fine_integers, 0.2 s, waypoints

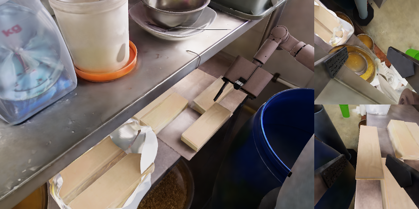R 355 -364 92, 8 73 -68, 99 0 12, 82. L 302 436 431, -4 -6 -100, -70 71 -1, 82. Camera 126 277 775, 46 -49 -74, -73 -68 0
35459,-36397,9176,-17252,-18141,-8736,8200,30199,43622,43087,11678,-28448,658,8179

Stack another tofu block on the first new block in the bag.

35159,-31057,9684,-16094,-17531,-10261,8198,30201,43622,43092,11678,-28449,659,8179
